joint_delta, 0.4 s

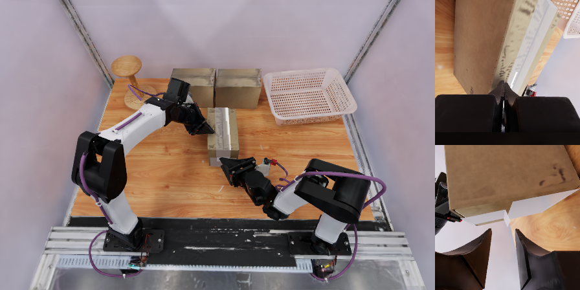R joints 58 102 20 66 29 99, 258 5 95, 86 45 -24, -23 -9 -97, 36. L joints -22 103 78 -32 24 -53, 365 59 151, 32 -57 -76, 29 -70 65, 0. Camera -117 14 859, 51 2 -86, 2 -100 -2

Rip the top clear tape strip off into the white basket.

R481527520502483480499 L499514480485477503500
